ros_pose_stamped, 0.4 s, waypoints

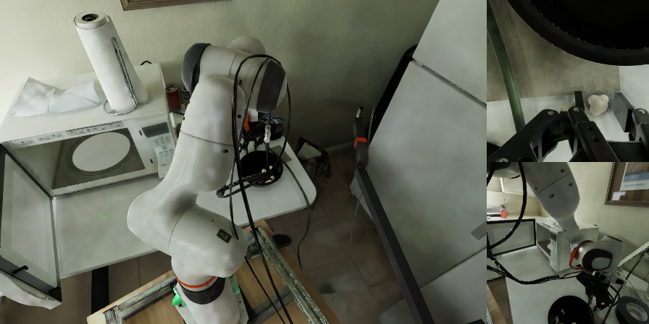R 425 -420 15, -11 2 -99, 23 97 -1, 36. Camera -275 27 862, 58 -34 -74, -51 -86 0
pose: {position: {x: 0.4251, y: -0.4199, z: 0.0152}, orientation: {x: -0.115, y: -0.992, z: -0.003, w: 0.057}}
gripper: {position: 0.0365}

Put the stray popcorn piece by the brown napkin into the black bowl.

pose: {position: {x: 0.4239, y: -0.4187, z: 0.0152}, orientation: {x: -0.115, y: -0.992, z: -0.005, w: 0.060}}
gripper: {position: 0.0359}
